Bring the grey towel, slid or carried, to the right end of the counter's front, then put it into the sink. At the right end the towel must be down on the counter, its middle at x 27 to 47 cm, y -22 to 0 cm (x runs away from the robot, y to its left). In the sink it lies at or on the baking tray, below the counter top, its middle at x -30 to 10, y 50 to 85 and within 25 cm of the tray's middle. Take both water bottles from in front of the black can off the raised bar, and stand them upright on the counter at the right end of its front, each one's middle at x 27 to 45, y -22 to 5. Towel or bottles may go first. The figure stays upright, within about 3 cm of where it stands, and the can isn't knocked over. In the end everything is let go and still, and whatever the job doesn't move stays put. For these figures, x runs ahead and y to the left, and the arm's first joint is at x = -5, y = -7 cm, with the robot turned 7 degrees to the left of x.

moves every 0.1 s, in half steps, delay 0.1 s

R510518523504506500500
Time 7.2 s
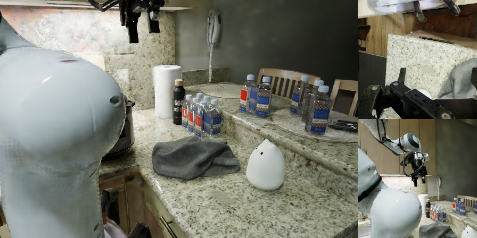C521 R482509386512597477440526576089e428447292

R517536548506512501500
R531568588512522503500
R540594617515530506500
R548612638517534510500
R551618646517538510500
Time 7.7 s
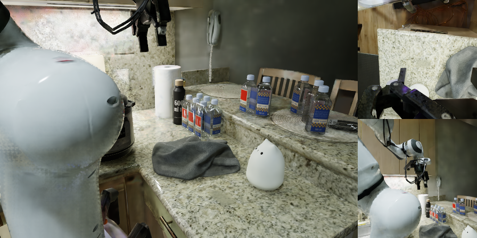C521 R487517398511598483447520583089e433444299

R551620650517540512500
R548616654519540512500
R544618655521542512500
R542622653523546512500
R538632639517534510500
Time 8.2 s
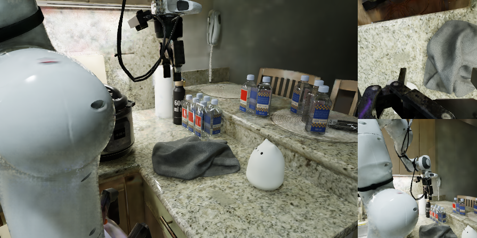C521 R497543426503600496471504596089e452439322

R537640627509520507500
R527636605504510504500
R521628591500506504500
R513600570
R509574553
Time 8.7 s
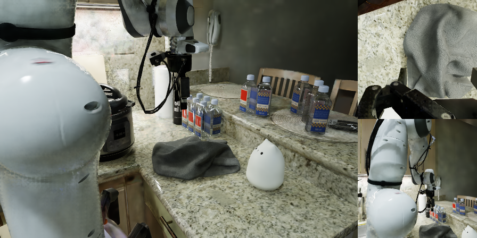C521 R502566441501600499478501598089e472442339

R504538537
R503514524
R504498517
R505492513
R505494509
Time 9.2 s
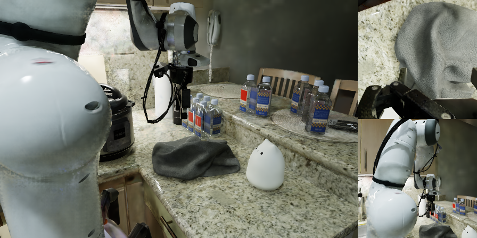C521 R502573445499600499479500598089e481446346

R505494507
R506496505
R504498502
hold
hold
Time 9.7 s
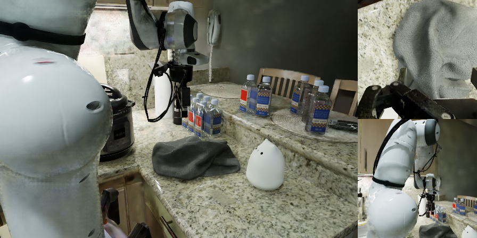C521 R502573447501600500480500598089e480446346

hold
hold
R508522503500498502487
R515540508500496502487
R528576519500492502466
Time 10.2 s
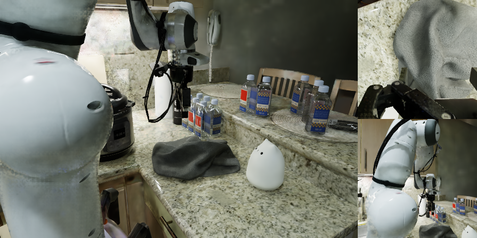C521 R503573446501600499479501598081e481447347

R539604530502490502477
R536618536504490502460
R530620535504490504470
R521608532504494504480
R513592530504496502491
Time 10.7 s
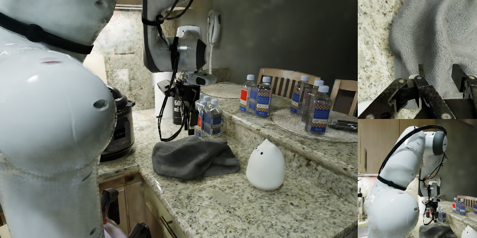C521 R510591448501600498474502596039e491455355

R507582525
R504576521
R500564518
R500554516
R499540512
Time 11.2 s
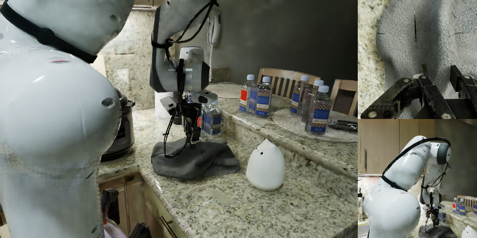C521 R511605451501600498472502596034e496463363

R501536508
R502532504
R502528502
R502528502
R502528502
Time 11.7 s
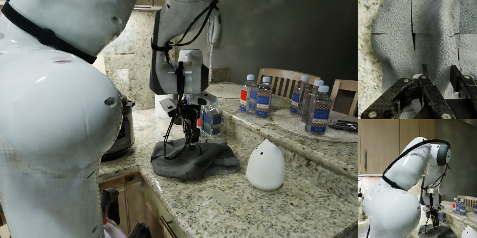C521 R511606451501600498472502596034e496465364

R502528502504500502466
R502528502504500502466
R502528502502500502469
R494532501502500504475
R494532501502500504476
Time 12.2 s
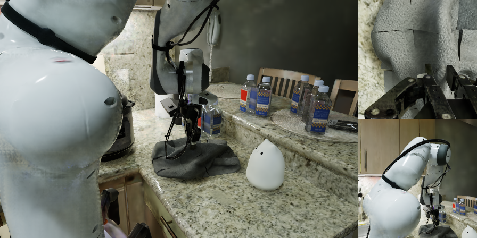C521 R512606452502600499472502596024e496464364

R494532501502500504476
R494532501
R494532501
R492532501
R492532501
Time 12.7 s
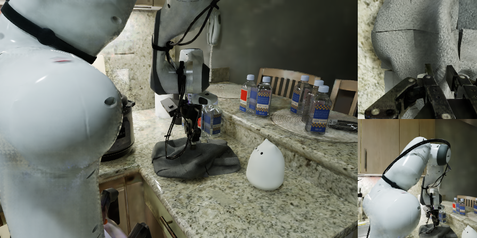C521 R512606452502600499472502596024e496464364

R492532501
R492532501
R492506501
R492480501
R492436501
R492394501
R490356497502500504478
R491332491502498504481
R492322483502496504481
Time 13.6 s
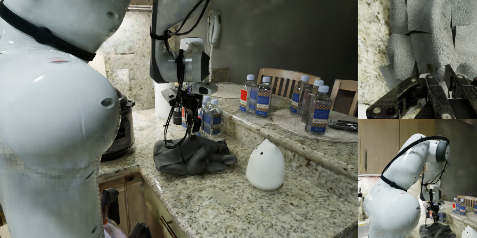C521 R512595454502600499474501597019e494460360

R492322477500496504481
R493322471
R495322467
R498322464502496504490
R500322460502496504490
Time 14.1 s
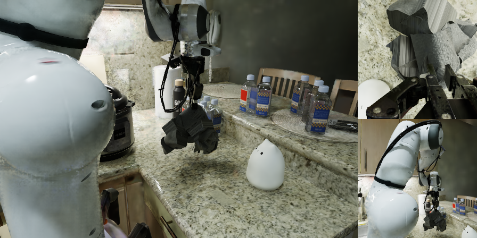C521 R513564453502600499475502597019e484449349

R500340460502494504490
R498358462502494504490
R495394467504494504490
R493422473504494504490
R492454481503494506490
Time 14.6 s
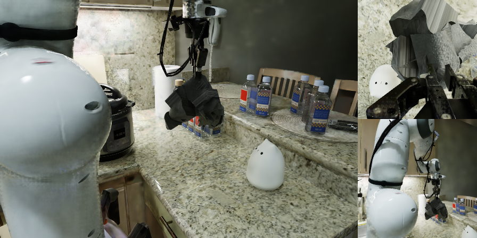C521 R515537448503600499474502597019e474442339

R492474485501496506490
R491486489501496506490
R491490491501496506490
R491490493503496506490
R491490493503496506490
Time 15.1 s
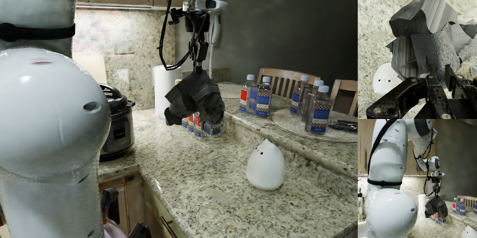C521 R515535447502600499474502597019e472441338

R493490493502496504490
R495492493
R494494495
R494498497
R498502498
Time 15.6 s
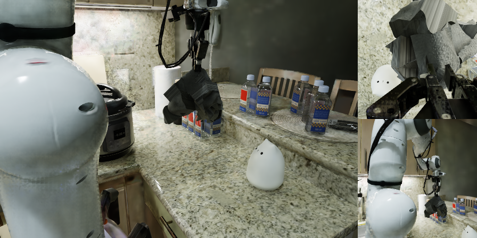C521 R514533447500600499472501596019e471441337

R500504496
R502506496
R502504496
R500504498
hold
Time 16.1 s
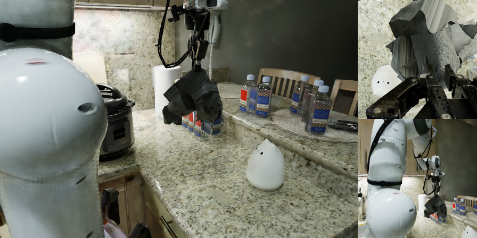C521 R514533446500600499472501596019e471441337

hold
hold
R512492477502498500490
R523486450502494500490
R542474406502490498490
R556466371502488498490
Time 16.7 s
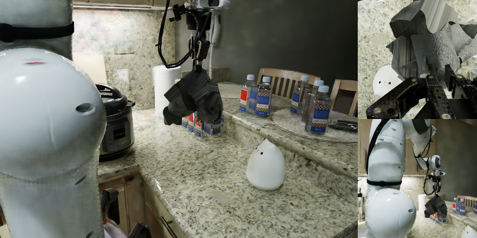C521 R515533443499600499471500596019e469440335

R563458344500486498490
R562454330500484498490
R558454325500484498490
R556454327500482498490
R554460329500482498490
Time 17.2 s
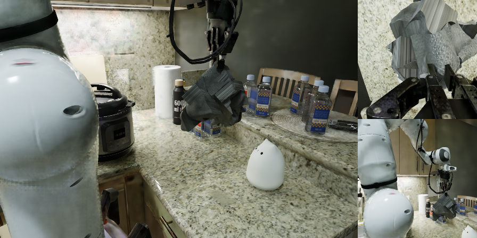C521 R529526415499600500462500592019e456438323

R554466331500480498490
R556484333502478500490
R557502335502476500490
R554544347500480500490
R551578359498486498490
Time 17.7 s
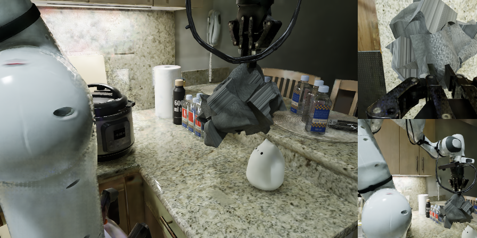C521 R540521384499600502451498587019e445439313

R543622398496490496490
R533654431494494495490
R522672464494494495490
R516684484492496495489
R515680493494496497500
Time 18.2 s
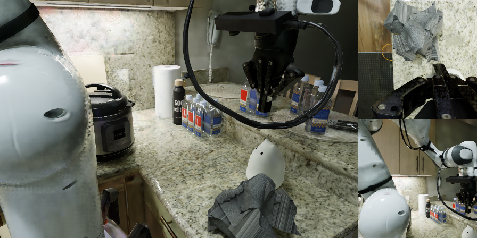C521 R545544368499600503448497585002e446439311

R514674499494496497500
R500500500500500500500
R500500500
R504470504
R502484502
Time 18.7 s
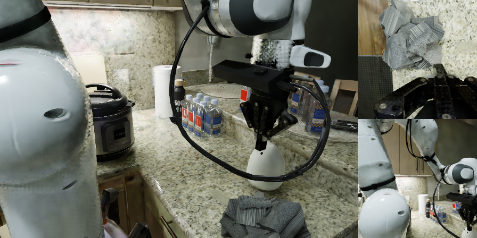C521 R545561366500600503449498586000e454437315

R498498502
hold
hold
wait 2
R500500504
R500500504
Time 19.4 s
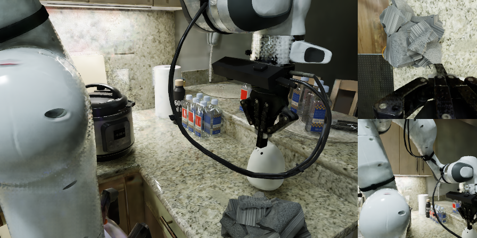C521 R545560366500600503449497586000e453438314

hold
R504498502
R504498500
R504498500
R504500500
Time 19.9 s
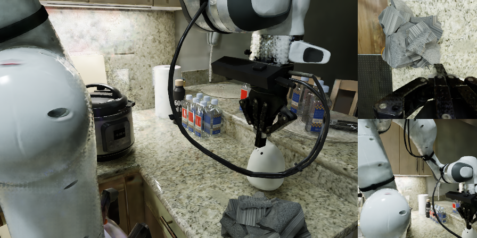C521 R545560366500600503448497586000e453438314

R504500500
hold
hold
hold
hold
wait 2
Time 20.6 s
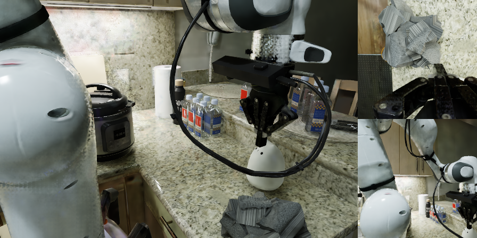C521 R545560366500600503448497585000e453438314

hold
hold
hold
R505522490500502500514
R508544483500502500512
R515588469500500498537
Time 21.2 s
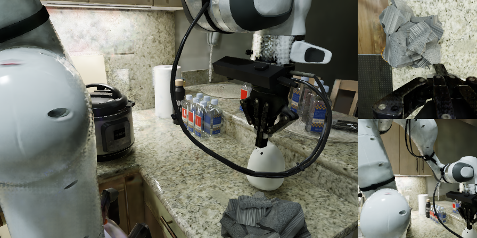C521 R545561366499600502448497586013e456438315

R522628460500500498527
R518644462500500498526
R516644465500500498517
R510616477500500498507
R507586487
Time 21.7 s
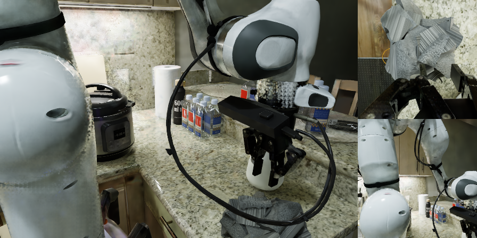C521 R548581361499600502448498586040e468438320

R505550492
R505522494
R506506497
R506498497
R506498497
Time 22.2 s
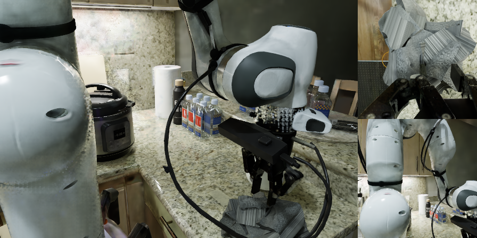C521 R548590360498600501448498586040e478440325

R506498497
R504498496
hold
R496500498
R492500499
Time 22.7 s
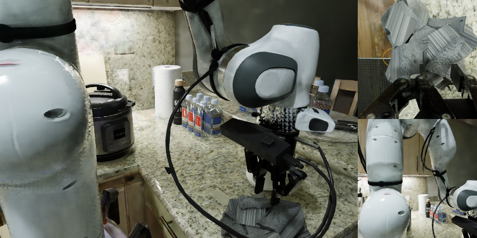C521 R550589359500600502448498586040e478440324

R492500501
R494500503
R496498502
R498496502
hold
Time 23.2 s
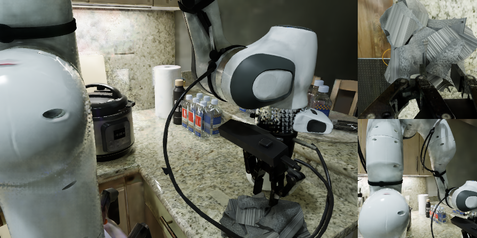C521 R549590359500600503448498586040e478440324

hold
hold
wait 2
R498504498
R498512498
R498518500
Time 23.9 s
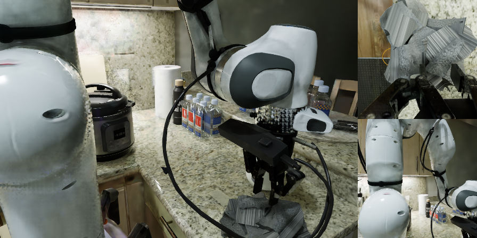C521 R549589359500600503448498586040e477440324

R502522500
R504526500
R504530502
R506534503
R506538503
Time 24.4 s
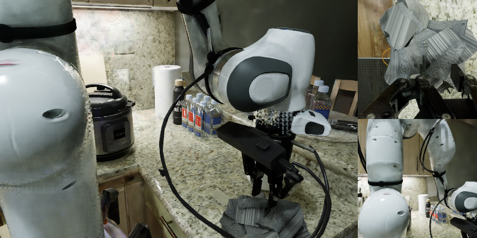C521 R548591359501600503448498586040e478440325

R506540503
R504540502
R504540502
R502542500
R500540498
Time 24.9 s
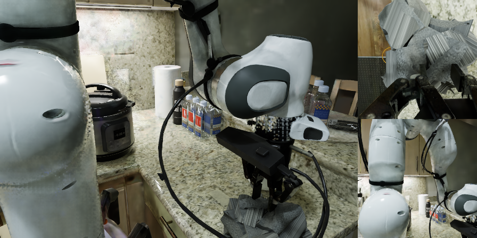C521 R549593360502600504448498586040e480440326

R500500500500500500500
R500500500
hold
hold
R498502500500500500460
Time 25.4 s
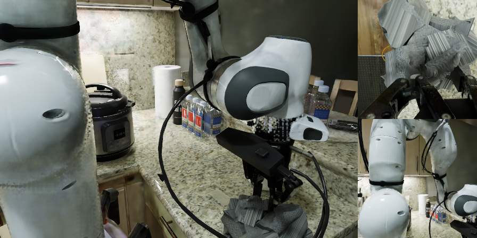C521 R549594360503600504448498586040e481441326

R498502500500500500460
R498502500500500500461
hold
hold
hold
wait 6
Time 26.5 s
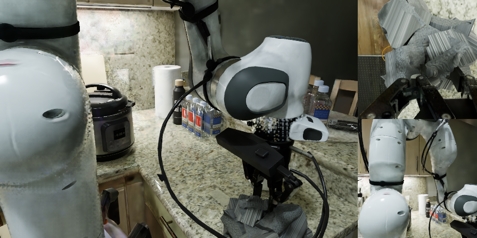C521 R549594360503600504448498586039e481441326

hold
R500500500500500500463
R500500500500500500470
R504498502500500500475
R504498502500500500475
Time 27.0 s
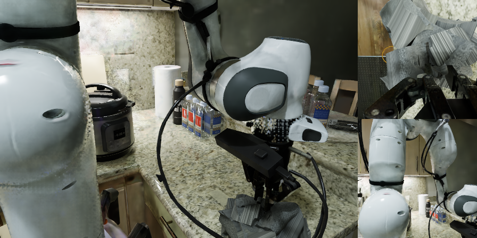C521 R548594360503600504448498586025e481441326

R504498502500500500475
R504498502
R504498502
R504498502
R504498502
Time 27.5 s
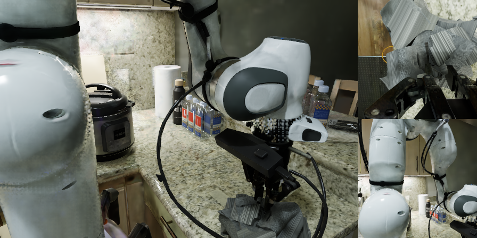C521 R548594360503600504448498586025e481441326

R504498502
R504498500
hold
hold
hold
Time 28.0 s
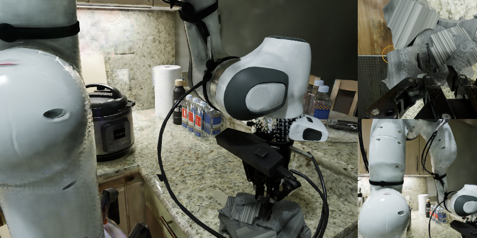C521 R549594360503600504448498586025e481441326

hold
hold
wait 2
R498476500
R498450502498498502490
R498414502
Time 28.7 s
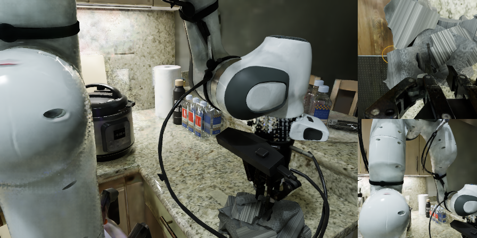C521 R549593360502600504448498586025e479440325

R498384502496498502490
R496366500
R494358495494498499490
R495360493494498497490
R495364493492500497490
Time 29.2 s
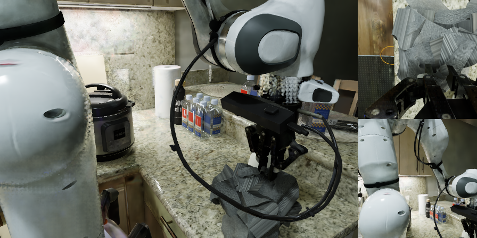C521 R549574362499600504446496584024e465438319

R495388510492500497490
R493412527492502497490
R494472540492502497490
R495524544492504497490
R501578530492504499490
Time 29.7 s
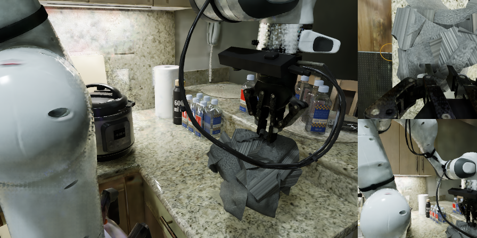C521 R546556367499600503445497583024e455438314

R508614517492504497490
R512630505494504497490
R512632499494504497490
R510618497496502498490
R510606499
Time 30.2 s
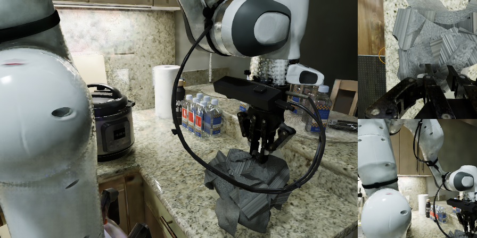C521 R546572369498600502445498584024e464438320

R510598501
R508596501496502496490
R506586501
R504578500
R504556500
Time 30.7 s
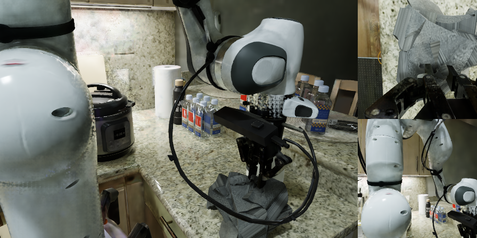C521 R546588369498600501446498584024e477440326

R504538500
R504526502
R504518502
R502514502
R500512500
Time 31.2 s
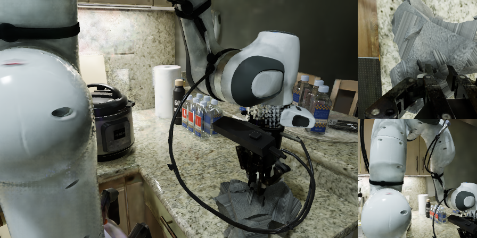C521 R547592370500600500446500584024e481441328

R498512496
R499510494
R499510492
R499508492
R499508490
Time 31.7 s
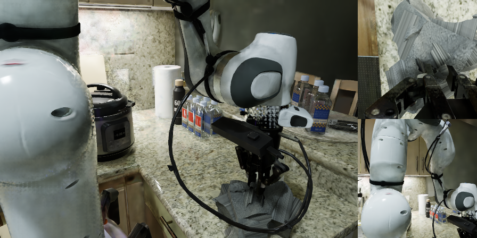C521 R547593371501600500447500585024e482441329

R499508490
R499508490
R497508492
R497482494
R494454495498496504490
R490404499495496508490
R488356503493494509490
R485314508495492508490
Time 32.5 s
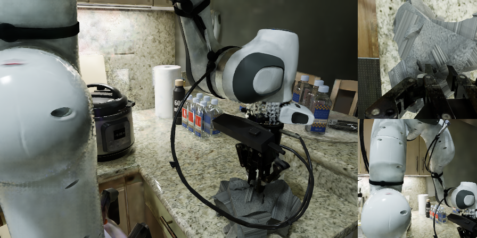C521 R547589371498600499446500584024e479441327

R483290510495490508490
R469284513497490508490
R456286516497490510490
R431300525499488510490
R412310535499488512490
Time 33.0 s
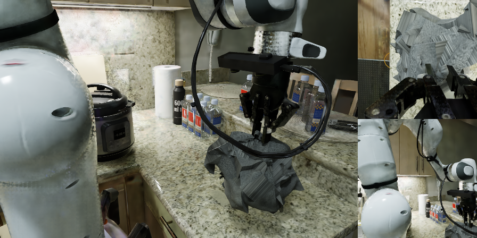C521 R546556373495600493444503583024e460437318

R381334546501484514490
R358354554501482514490
R335388559501478514490
R321412560501474512490
R309440558501472512490
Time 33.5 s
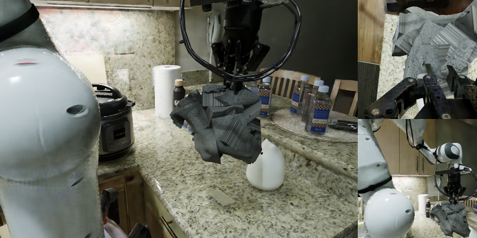C521 R527531381490599488435503576024e446439311

R305460556501474512490
R304474552503476512490
R304486548503478510490
R302492544503478510490
R303492542501478510490
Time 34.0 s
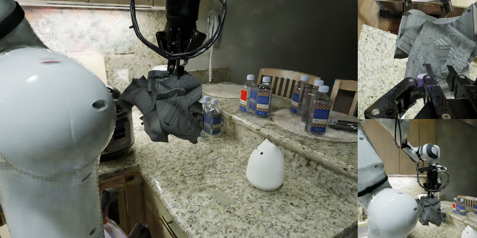C521 R495527393488598484424502565024e438441305

R305492540501478512490
R307490540501478512490
R307488540501478512490
R308484544499478512490
R308482548499478514490
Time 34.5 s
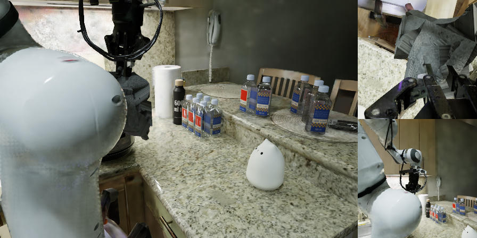C521 R462529402489598481416501554024e436442302

R307484554498478516490
R307488558496478518490
R306492562496478518490
R306500566494474517490
R306506568494472519490
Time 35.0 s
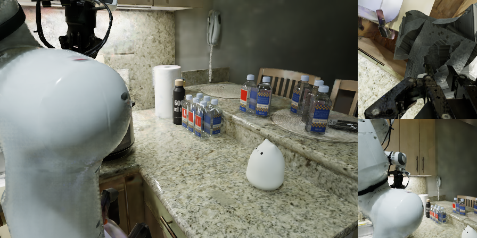C521 R427530412490597478409500540024e439441310

R310516571502468520490
R318526571510466519490
R326538572516462518490
R328548570520458516490
R332560569524454517490
